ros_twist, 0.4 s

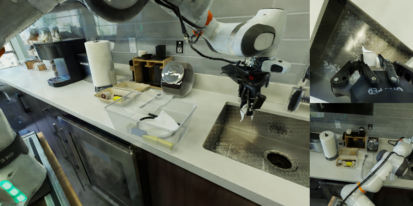R 709 -322 77, 0 0 -100, 73 68 0, 47. Camera 90 -444 407, 61 64 -47, 70 -71 -6

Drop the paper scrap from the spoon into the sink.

twist: {linear: {x: 0.000, y: 0.001, z: 0.000}, angular: {x: 0.00, y: 0.00, z: 0.00}}
gripper: {position: 0.008}
